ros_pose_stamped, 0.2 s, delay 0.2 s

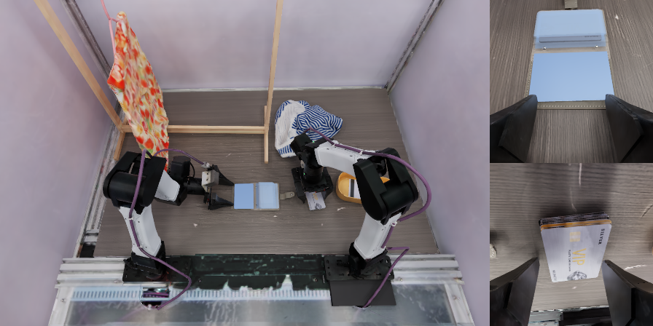R 236 -199 21, 2 -12 -99, 15 -98 12, 65. L 249 86 29, 0 -98 -19, -100 0 0, 71. Camera -169 20 968, 50 1 -87, -1 -100 -2
right_pose: {position: {x: 0.2356, y: -0.1986, z: 0.0211}, orientation: {x: 0.995, y: 0.075, z: 0.004, w: 0.060}}
right_gripper: {position: 0.0650}
left_pose: {position: {x: 0.2492, y: 0.0857, z: 0.0287}, orientation: {x: 0.545, y: -0.548, z: 0.448, w: 0.449}}
left_gripper: {position: 0.0707}

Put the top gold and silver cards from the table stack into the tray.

right_pose: {position: {x: 0.2324, y: -0.2029, z: 0.0159}, orientation: {x: 0.995, y: 0.074, z: 0.001, w: 0.068}}
left_pose: {position: {x: 0.2491, y: 0.0858, z: 0.0285}, orientation: {x: 0.545, y: -0.548, z: 0.448, w: 0.449}}
left_gripper: {position: 0.0704}
